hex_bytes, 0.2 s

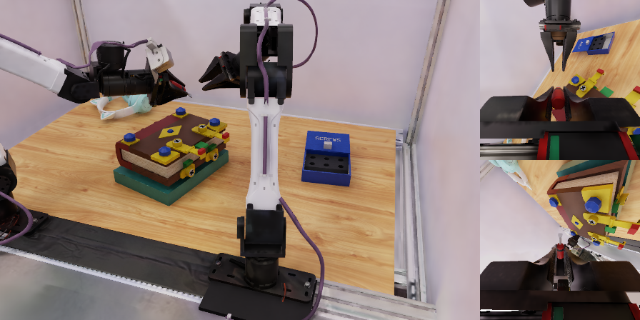R -83 383 1001, -68 69 24, 30 56 -77, 20. L -144 385 978, 90 10 43, 30 56 -77, 21. Camera 623, 0 52 86, 100 0 0

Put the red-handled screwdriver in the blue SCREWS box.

7DF7F682580B80B7EFC39800800800800800800FFF
